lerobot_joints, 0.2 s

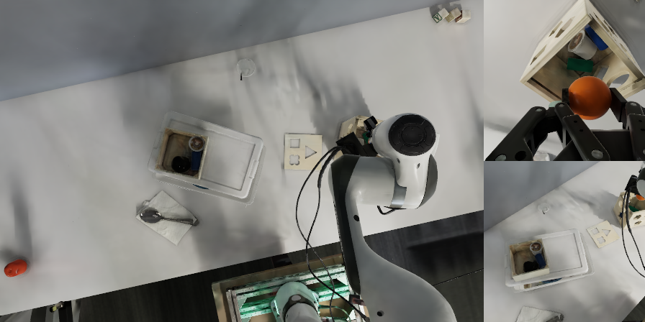R joints -8 3 -18 -115 -19 127 56, 523 -310 197, 1 -33 -94, 94 32 -10, 49. Camera 519 84 963, 4 0 -100, -21 -98 -1
{"j1.pos": -8.0, "j2.pos": 3.5, "j3.pos": -17.5, "j4.pos": -115.1, "j5.pos": -19.2, "j6.pos": 126.5, "j7.pos": 56.3, "grip.pos": 56}

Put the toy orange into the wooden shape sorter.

{"j1.pos": -8.3, "j2.pos": 5.0, "j3.pos": -17.7, "j4.pos": -115.3, "j5.pos": -19.0, "j6.pos": 128.2, "j7.pos": 56.3, "grip.pos": 11}
